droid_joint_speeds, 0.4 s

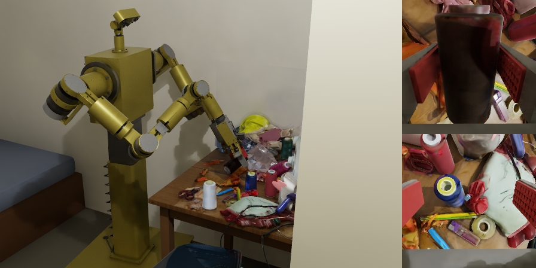R joints -44 100 -147 88 12 -98 -133, 611 -107 181, 50 13 -85, 25 -97 0, 82. L joints -127 -103 165 -89 -2 101 -126, 535 57 106, 53 -5 -84, 63 -64 43, 50. Camera 990 -1676 884, -32 88 -34, 94 34 0

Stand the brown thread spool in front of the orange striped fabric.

[0.00, 0.00, 0.00, 0.00, 0.00, 0.00, 0.00, 0.01, 0.60, -0.17, -0.01, -0.22, 1.01, 0.14, 0.67, 0.47]
